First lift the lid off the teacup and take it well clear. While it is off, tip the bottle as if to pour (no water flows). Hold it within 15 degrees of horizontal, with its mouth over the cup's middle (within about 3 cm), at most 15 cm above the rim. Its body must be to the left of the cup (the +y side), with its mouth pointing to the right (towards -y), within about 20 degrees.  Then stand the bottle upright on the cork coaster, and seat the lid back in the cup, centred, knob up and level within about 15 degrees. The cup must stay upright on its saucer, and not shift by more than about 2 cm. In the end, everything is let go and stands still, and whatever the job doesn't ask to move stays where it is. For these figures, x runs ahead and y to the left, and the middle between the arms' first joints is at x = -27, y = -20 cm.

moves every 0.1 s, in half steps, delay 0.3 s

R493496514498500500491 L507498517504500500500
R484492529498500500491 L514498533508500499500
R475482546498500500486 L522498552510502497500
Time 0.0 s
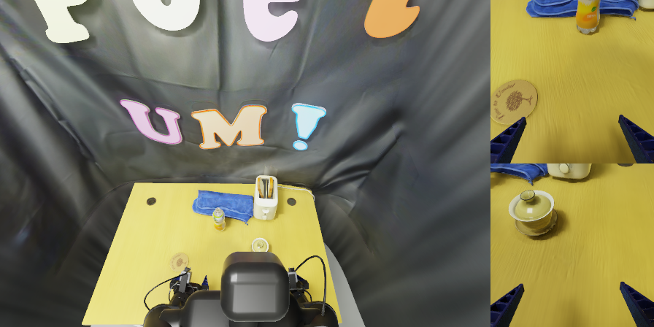C548 R560795336487558580599501516104e580732219 L455793335513556582599499485104e440733216

R468480554496500500490 L526498564512502499500
R470478552498500500494 L524496558512502499500
R466478550496500500490e509550567 L524498556512500497500e501536540
R462476551494500500490e514554581 L526498562514500499500
R456470555496498498495 L529496566514502497500
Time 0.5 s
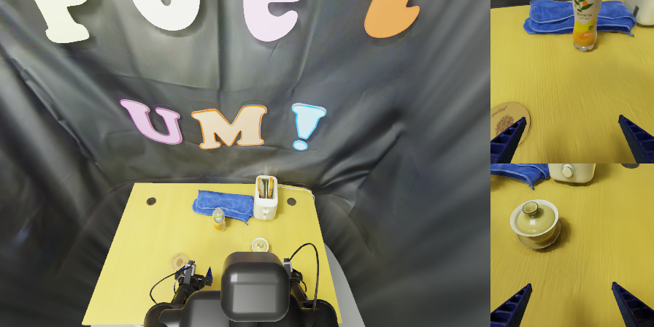C548 R556793344488562578599501515087e576742228 L460792347514548586599499484104e443741223

R451470543496500498490 L527498566514502497500
R444468530494500500490e486538585 L525498566514502499500
R442468524490500499495e493532596 L525500566514502499500
R453492535494498498490 L525498568512500499500
R461516543498498500490 L523500566512500499500
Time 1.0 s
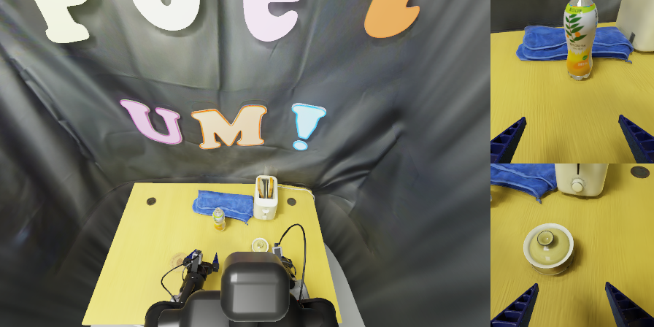C548 R546787356490567573599501513071e572754247 L466791363516537592599499483104e445750235

R473530538496500498495e514508559 L522498562512502499500e500522556
R482518525e532504552 L511504539e491514537
R493506510 L512504531504502500500
L510506533
Re535496521 L508504533502500498500
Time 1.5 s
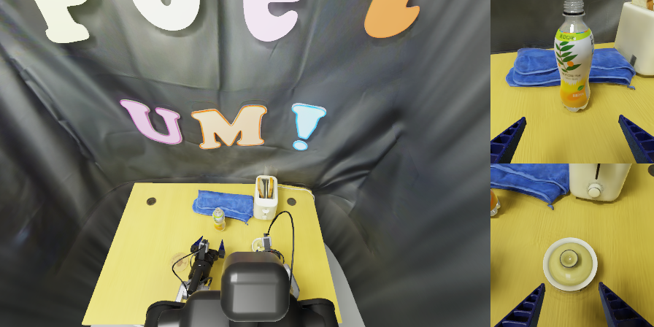C548 R536788364491571570599500513059e571759264 L472790379517526595598500482104e449757248

Re544494527 L506502527
L505504520502498500500
L503502516
Re533494520 L501502512e489502515
Re538492525 L501502512e485502515
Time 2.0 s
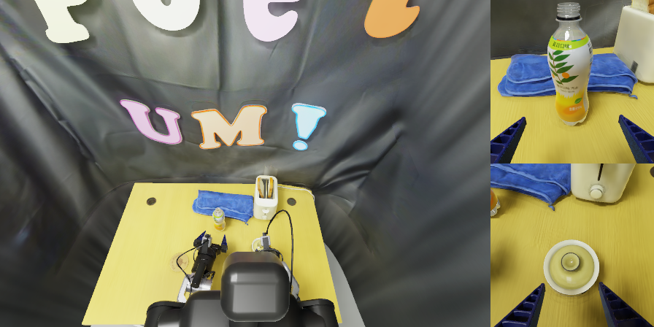C548 R536788365491571570599500513059e577759270 L475791386518524595598499481104e450759255

L505504510502502502500
L505504510
L501502510
Re525492518 L499500508
Re523494516 L500500504
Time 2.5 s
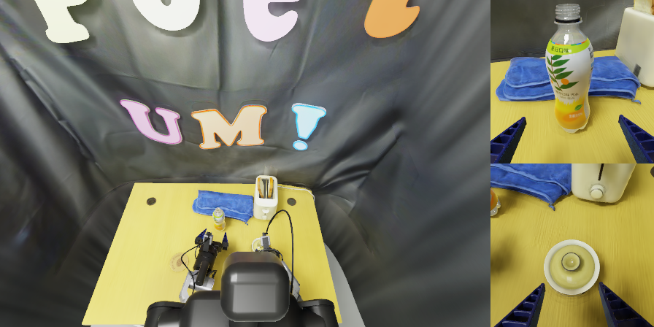C548 R535788365491571570599500514059e581758272 L476791389517523596598500482104e449760258

hold
hold
hold
L501506516
L504510530
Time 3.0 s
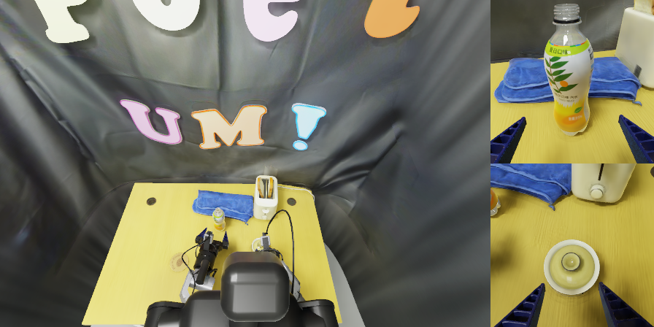C548 R535788365491571570599500514059e583757274 L476791391518523596598500482104e450760260

R497514512 L506512551
R496526526 L509516565
R499520518 L507510545
R498526528500502500495e506496523 L505510536500500498488
R493540544500500502495e504496532 L505514544500500498488
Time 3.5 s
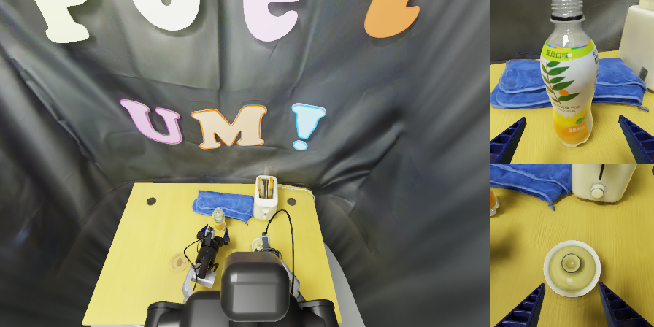C548 R535791366491571570599500514059e583757275 L477794398517523596598500482104e451761267

R495536536500498500489 L507510541500500500484
R500526526500502498491 L504508528500500500489
R499512514500502500468 L501504514500500500460
R500502506500500500471 L500500504500500500460
R502498502502500500484 L500500500500500500475
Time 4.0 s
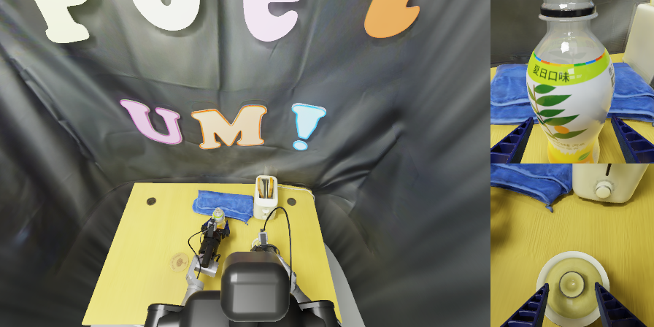C548 R534799374490571570599500514049e584757280 L479796409518523596598500482085e453761278

R502498502502500500492 L500500500500500500486
R500500500500500500491 L500500500500500500486
R500500500500500500491 L500500500500500500486
R500480500
R500462500
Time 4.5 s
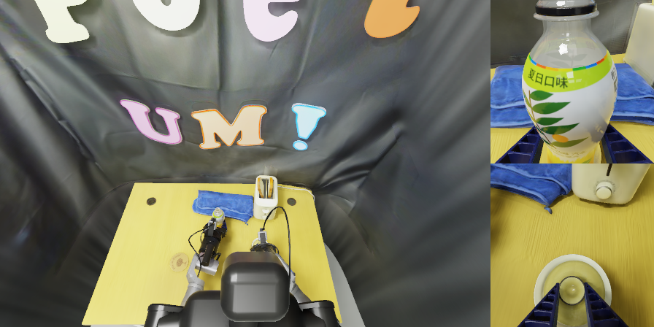C548 R534800375491571570599500513028e583757281 L479797410518522596598500482056e454760280

R518446507e520490524
R537442511e532486522
R533454512
R541474513 L500488500
R561488514 L500478500e476500500
R575490517 L502468500e472500500
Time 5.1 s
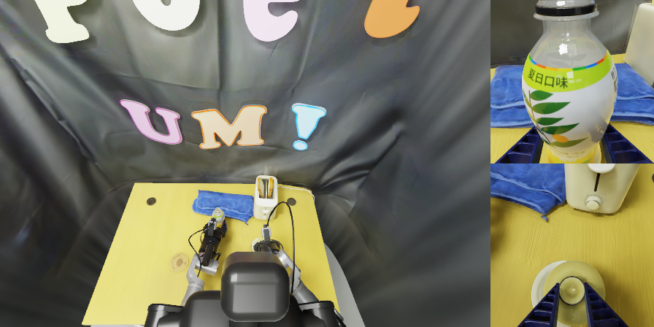C548 R538790376491571570599500514028e587755284 L479797410518522596598500482056e453760280

R545494511 L504478500
R543496511 L506470500
R559498512 L500460500
R577496516 L504448502
R547498509 L504468500
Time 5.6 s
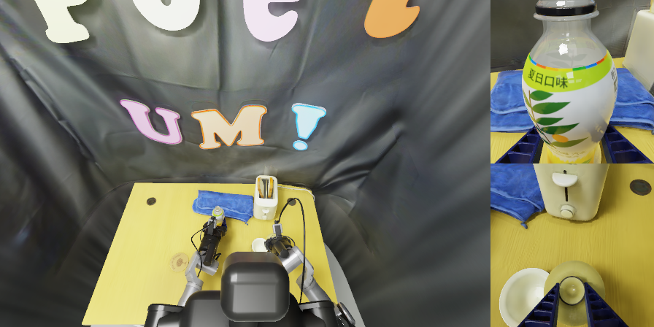C548 R551787379490571570599500514028e596751283 L478792410517523596598500482056e450760280

R547500509 L504486500e477496506
R559500512 L502496500e477496506
R573498515 L504494500
R547500509 L504494500
R540500507 L500494502
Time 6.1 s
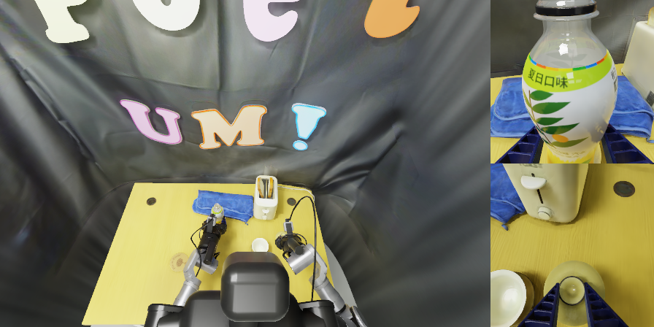C548 R564786382490571570599500514028e604746281 L478786410517523596599499483056e445760280

R536500507
R537500509
R530500506 Le481496507
R524500504 Le479496509
R520500503
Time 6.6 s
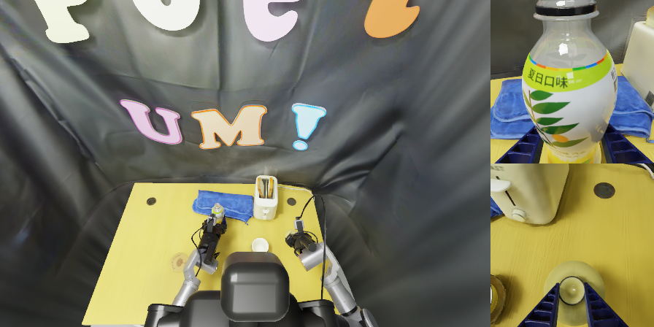C548 R576786384490571570599500514028e610742279 L479786410517523596598500482056e444760281

R516500503
R514500503
R514500503
R514500503
R514500503e498502498 Le481494509
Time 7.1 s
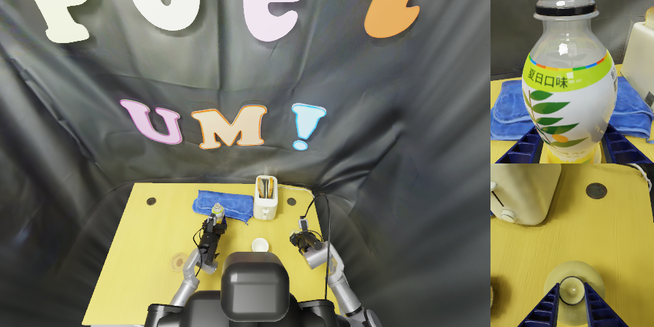C548 R581786385490571570599500514028e612740278 L479785410518523596598500482056e442759282

R510500501 Le479494509
R504500500
hold
hold
hold
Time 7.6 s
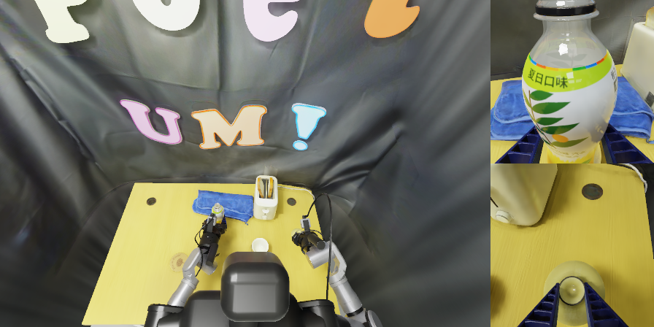C548 R583786386490571570599500514028e612740278 L479785410518523596598500482056e440759283

hold
hold
hold
hold
L504486494500502502490
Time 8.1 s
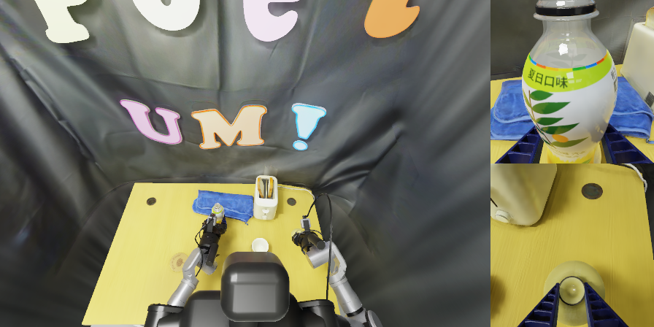C548 R584786385491571570599500514028e612740278 L479785410518523596598500482056e439758283

L509470489498502506490
L530468472497508516490
L547474455494512522490
L536486467495510514490
L536488467495510516490
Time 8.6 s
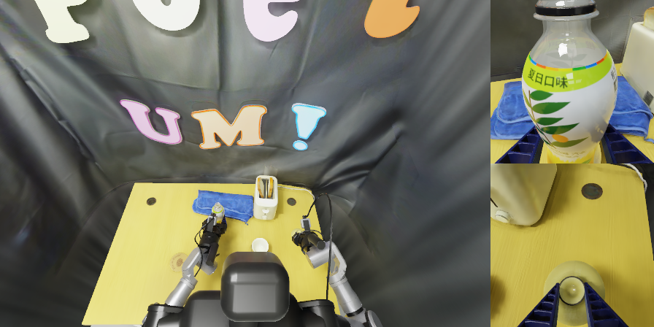C548 R584786386491571570599500513028e612740278 L480782408518525595598504481056e437758283

L541494455492510526490
L543490463495510518490
L539492465495512518490
L541498455492514528490
L547496455490516529490
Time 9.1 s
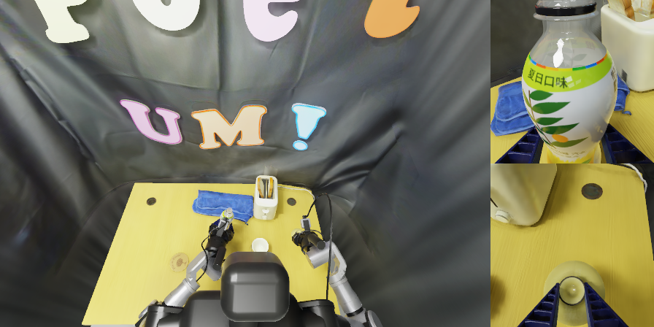C548 R584786386491571570599500514028e612740278 L490779398521534592594520471056e433756285

L541498463490516529490
L532498470492516529490
L528502474490516529490
L521504483490516529490
L517504487492516529490
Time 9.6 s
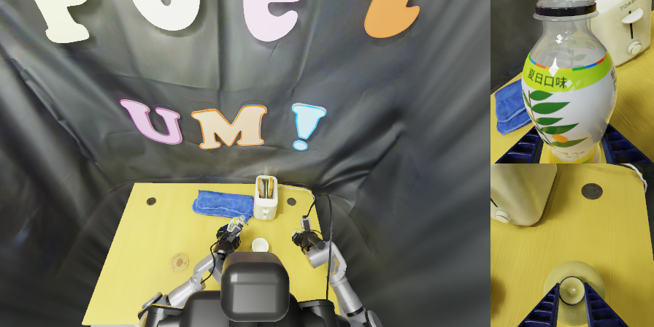C548 R584786386491571570599500514028e612740278 L499779387521548585581540458056e434755291

L511508491492514531490
L508512495490514531490
L504512498490514529490
L502510498490514529490
L504512496490514531490
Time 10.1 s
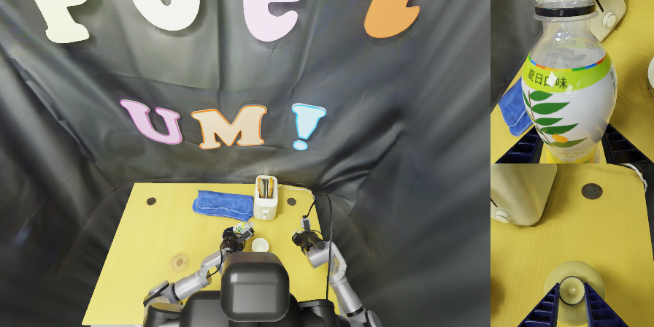C548 R584786386491571570599500514028e612740278 L503781383517561578560556443056e437752300

L504510498490514531490
L504512496490514531490
L502512498490514531490
L504512496490516531490e523472540
L502510498490514531490e523470540
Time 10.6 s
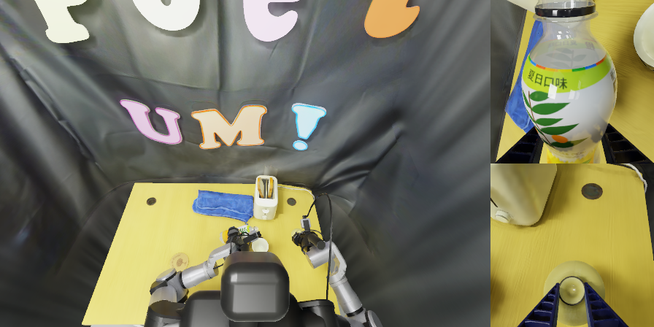C548 R584786386491571570599500514028e612740278 L504784382508572569533564431056e443747310

L500510498490514531490
L502512498490514531490
L502514498490514531490
L500512496490514531490
L498508498495508520490e516472525
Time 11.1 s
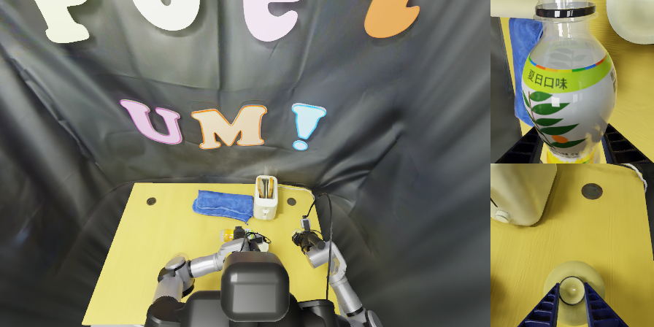C548 R584786386491571570599500514028e612740278 L504787381495578562504562422056e450741319

L500504500500502506490e503480518
L496498504
hold
hold
hold
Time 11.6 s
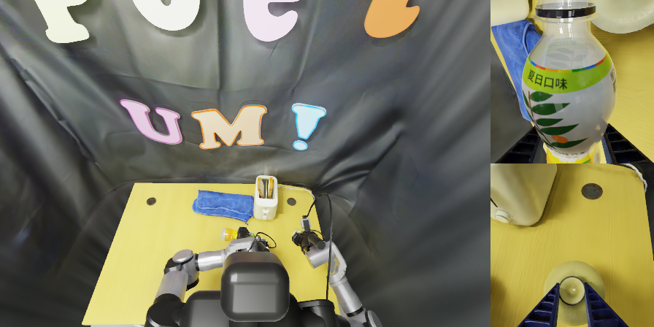C548 R584786386491571570599500514028e612740278 L505789380487580559488557419056e455736323

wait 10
L496498500500498494490
L490496499503494486490
L486492495506492476490
L483490491506490470490e439504490
L479488490506488466490e433504485
L479486490508490467490
L479486490509488465490
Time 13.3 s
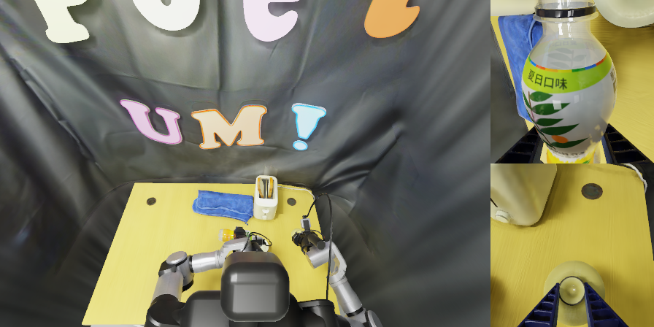C548 R584786386491571570599500514028e612740278 L502787380493579561500561421056e448738321

L479486488507488464490
L473486488507488464490
L467488488509488465490
L459490485509488465490
L455492483507488464490
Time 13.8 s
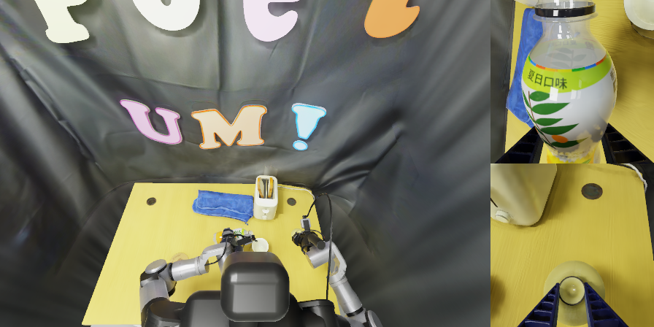C548 R584786386491571570599500514028e612740278 L495784378510574567529562427056e430740313

L445492482506486466490
L441494482506486466490
L435496479506488466490
L431498479508488469490
L455500485505492480490e469486428
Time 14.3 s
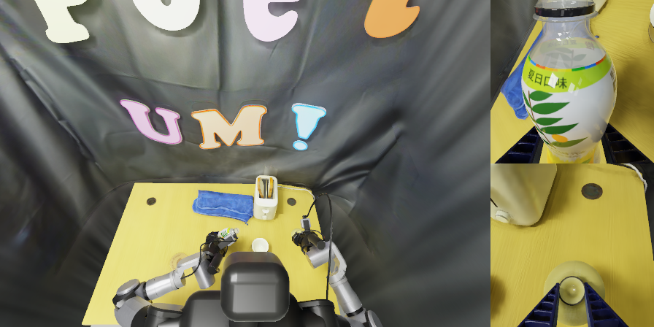C548 R584786386491571570599500514028e612740278 L483781375524563574557553437056e411740295

L455502483503492480490
L443496484506490472490
L443506484503492480490
L443506484503492482490
L435502481506490474490
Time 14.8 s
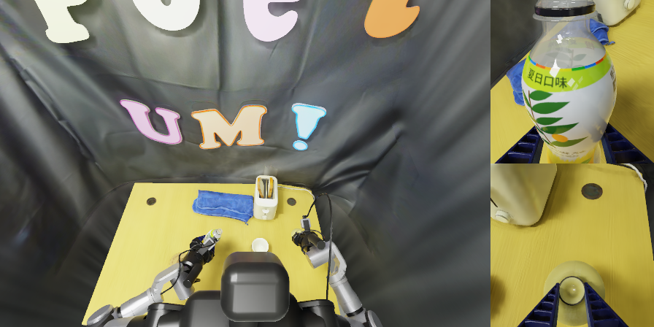C548 R584786386491571570599500514028e612740278 L469780371531550581574540446056e399734274

L439506484503490480490
L439508484503488480490
L435500483506488474490
L437508483503490480490
L439510486505490480490
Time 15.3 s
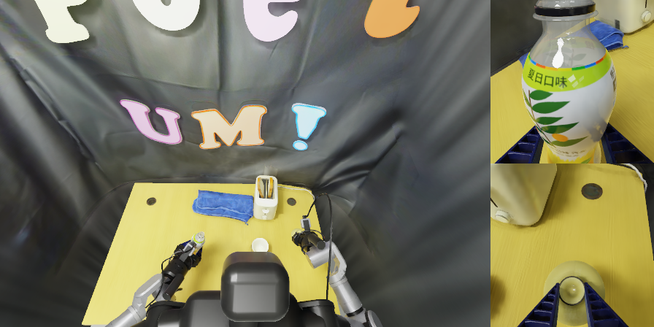C548 R584786386491571570599500513028e612740278 L454780367534540585585526454056e397728256

L439510486506490476490
L437514483504490478490
L463508491501494488490
L476518494500494494490
L482522495503496492490
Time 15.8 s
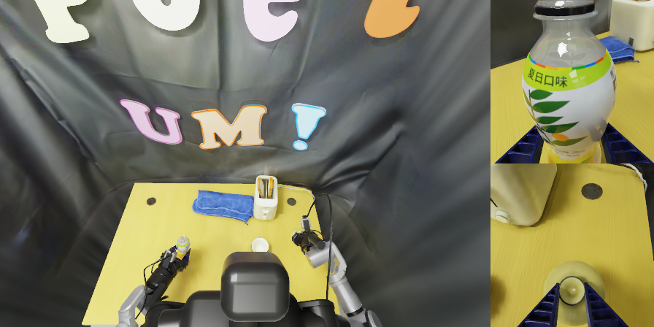C548 R584786386491571570599500513028e612740278 L440781364534528590592509462056e403730243

L480524495500496494490
L484518499500498496490
L488512499502498496490
L490512499
L492510499502498496490
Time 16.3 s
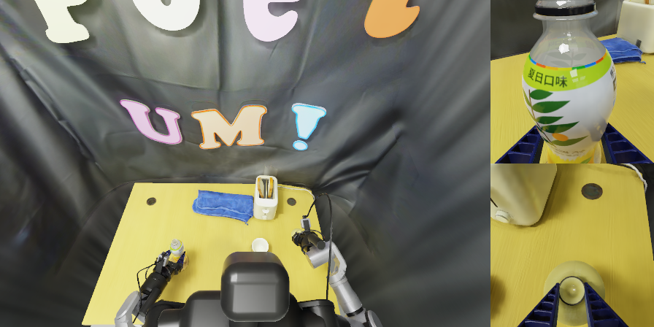C548 R584786386491571570599500513028e612740278 L434786362533525591594503465056e406732241

L492508499
L492508499500498496490
L492506499
L496504500
hold
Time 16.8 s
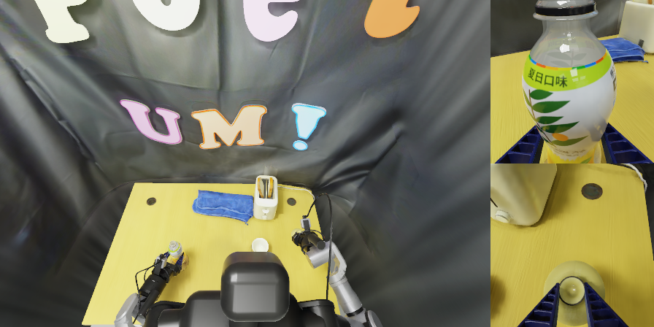C548 R584786386491571570599500513028e612740278 L431789361532524592594501466056e408734241

hold
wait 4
L498510500
L498522500
L500528498
L502526498
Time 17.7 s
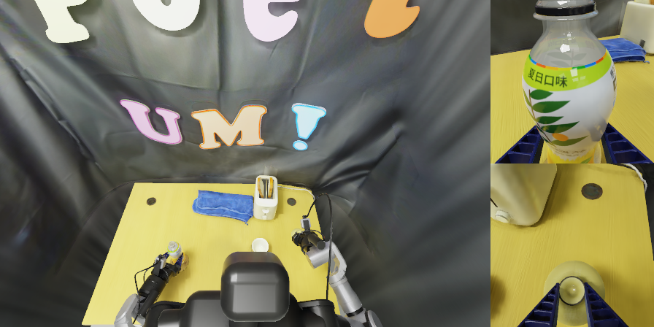C548 R584786386491571570599500513028e612740278 L431790362532523592594500467056e408735241

L502514500500500498540
L502504500500500498540
L500502500500500500529
L500504498500500500509
hold
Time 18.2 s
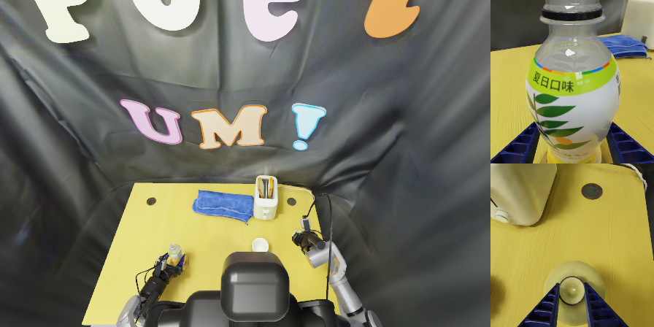C548 R584786386491571570599500513028e612740278 L431795362532522592594500467077e410738243

hold
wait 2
R484500495 L493498481
R467500492 L488492465
R447500488 L480480448
R437498487 L476470442
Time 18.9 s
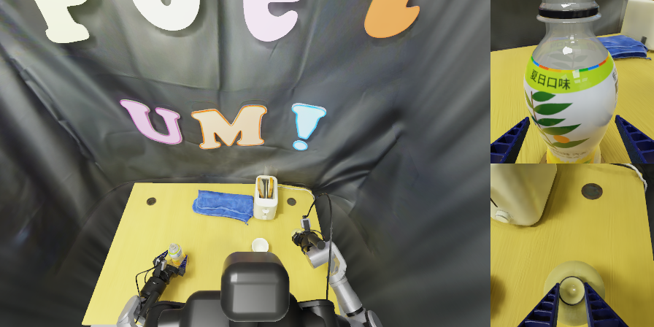C548 R583786385491571570599500513028e612740278 L430795361532522592594499467096e410737242

R439498488 L476474446
R437498487 L485458487
R431498485 L490442521
R429498485 L496434534
R431500485 L499464518
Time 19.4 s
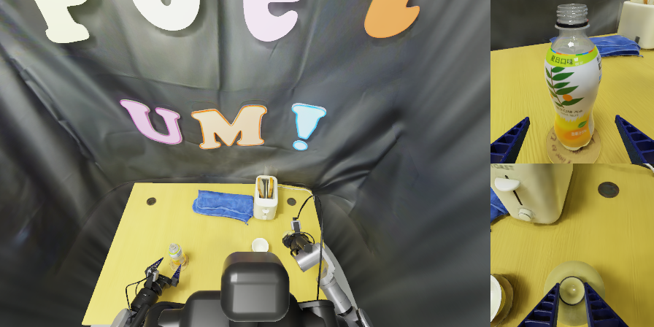C548 R570786383491571570599500513028e606745279 L425790349532523592594499467096e410730233

R429502485 L502488504
R429502485
R431504485
R433508485
R439508486
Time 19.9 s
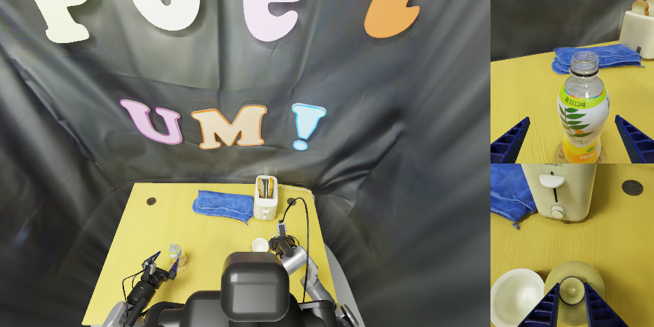C548 R553786379491571570599500513028e596751282 L424781354532522592594500467096e405725234

R461508489
R474516494
R480522495
R482524495
R486520495
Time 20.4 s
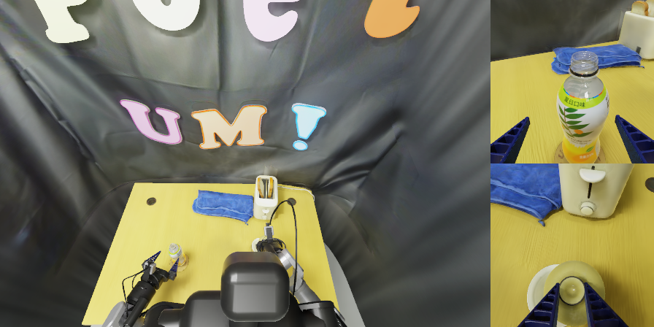C548 R539788376491571570599500513028e587755284 L424781353532522592594500467096e405725234

R490516495
R490514495
R492512495
R492510495
R492510497
